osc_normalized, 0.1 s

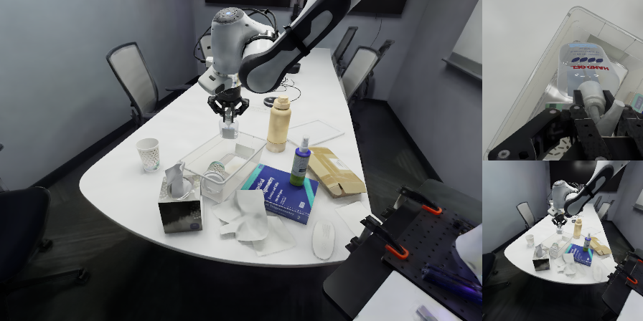R 733 119 240, 31 -24 -92, -65 -76 -3, 25. Camera 131 572 597, 62 -53 -58, -63 -78 4

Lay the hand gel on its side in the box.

[-0.001, 0.003, -0.121, -0.044, -0.059, -0.003, 0.99]
